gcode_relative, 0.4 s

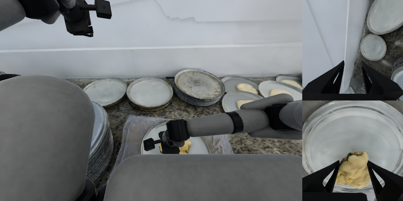R 277 -15 45, 0 0 -100, 99 16 0, 75. L 559 297 491, 77 6 -64, -62 -15 -77, 46. Base. Camera 63 60 609, 70 0 -72, 0 -100 -1

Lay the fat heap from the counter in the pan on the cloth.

T1 G91 G1 X-3.7 Y5.6 Z-22.8 A0.3 B0.2 C0.2 S72.5
T2 G91 G1 X0.0 Y0.0 Z0.0 A0.0 B0.0 C0.0 S45.4
